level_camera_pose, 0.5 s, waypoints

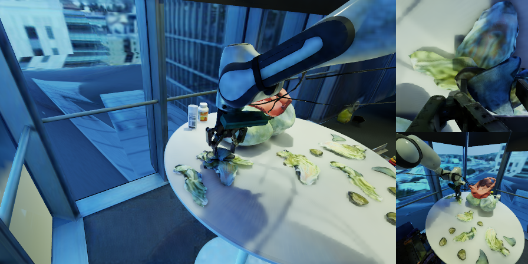R 109 382 557, 0 100 1, -96 0 -27, 63. Camera 444, 2 48 88, 100 -5 0
R527596389500600501404500473063

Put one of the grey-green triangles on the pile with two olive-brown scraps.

R527597390501600500403500474063
